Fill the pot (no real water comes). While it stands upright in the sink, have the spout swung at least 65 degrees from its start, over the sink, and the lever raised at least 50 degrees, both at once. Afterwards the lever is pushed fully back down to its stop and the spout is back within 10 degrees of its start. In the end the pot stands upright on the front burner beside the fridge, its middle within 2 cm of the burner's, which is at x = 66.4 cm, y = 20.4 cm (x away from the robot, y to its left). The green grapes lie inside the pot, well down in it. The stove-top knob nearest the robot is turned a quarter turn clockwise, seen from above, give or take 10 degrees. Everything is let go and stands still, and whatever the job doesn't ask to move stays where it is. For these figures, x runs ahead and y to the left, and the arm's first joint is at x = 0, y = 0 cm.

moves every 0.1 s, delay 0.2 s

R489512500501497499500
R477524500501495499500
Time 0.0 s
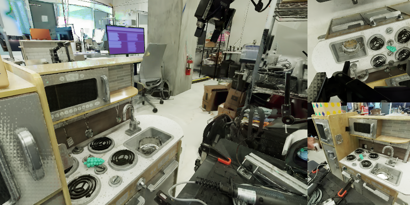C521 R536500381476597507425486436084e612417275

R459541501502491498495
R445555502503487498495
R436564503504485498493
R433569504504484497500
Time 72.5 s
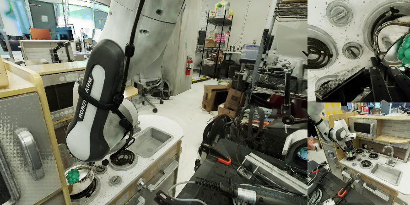C521 R443607368482596522422500438005e520465311

R517497502499506499495
R516497502499505499495
R513495502500504499495
R509493501
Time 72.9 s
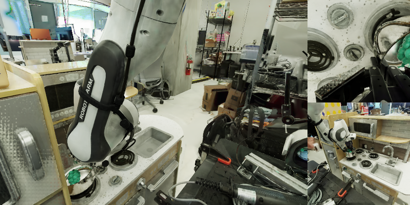C521 R444607368483596522420500440005e520465311

R505493500
R501494498
R500497498
hold
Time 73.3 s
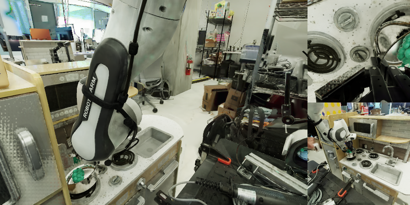C521 R447606369484596523418500443005e521464310

hold
R499502501
R499502502
R499502502
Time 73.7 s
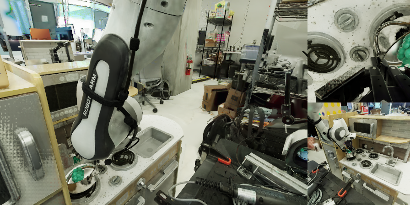C521 R447605368484596523418500443005e521463310

R499502502
R499502501
R498502501
R498502501
R498502501
R498502501
R498502501
R498502501
R496510502
R494519502
R493524503
R492526503
R492523503
R492519502
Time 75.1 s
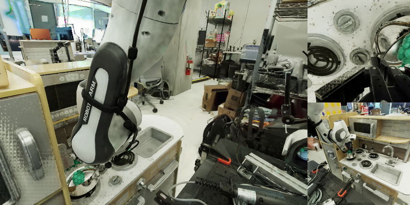C521 R447608368485596523418501442005e520465310

R494514501
R497513500
R499512500
R500512500
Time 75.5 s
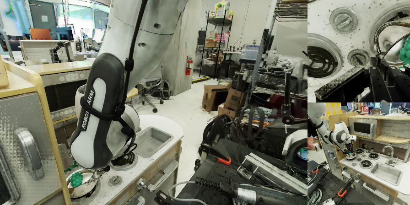C521 R445612369485596523419501442006e519469311

R500512500499501501525
R500512500499501501525
R500512500499501501523
R497507500499501501515
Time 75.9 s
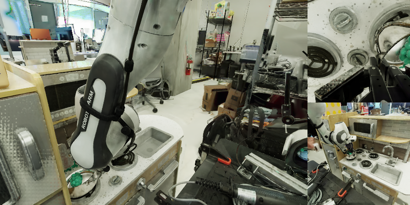C521 R445613369485596523419501442011e519469311

R495501500499500502507
R495497500
R497495499
R500496499
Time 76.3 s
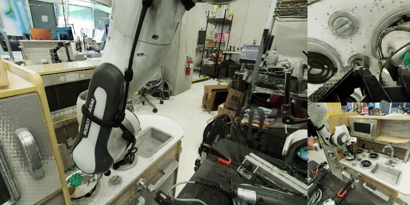C521 R446616369485596523418501442030e518472312

R502497498
R502497498
R502497498
R503497499
R503481499
R503465499
R505453499500497498500
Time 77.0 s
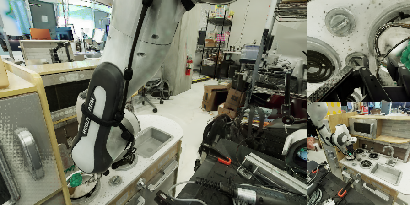C521 R444616369484596522418500443030e518472312

R509446498500495497500
R516460497499487494500
R522476496499480492500
R525491496499475491500
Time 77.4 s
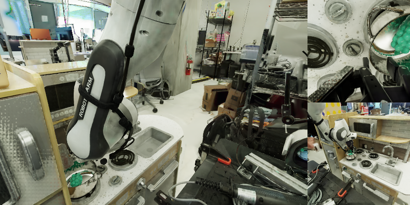C521 R442606370481596523419498441030e520466312

R525499497499473491500
R523502498499472491500
R521501497499472491500
R520500497499471491500
